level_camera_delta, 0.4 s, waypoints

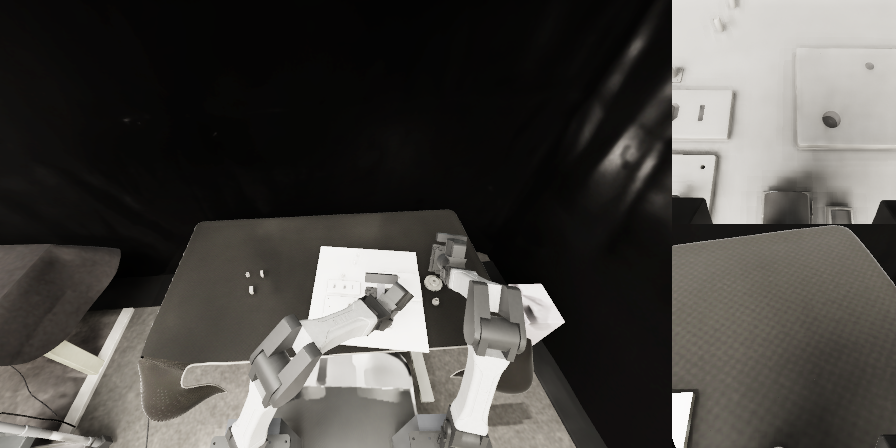R 369 843 592, 15 59 79, 98 0 -18, 38. L 114 822 395, 6 74 67, 100 0 -10, 29. Camera 865, -1 72 70, 100 2 0

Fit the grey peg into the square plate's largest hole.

R500496503502500500499 L501498500500500500471
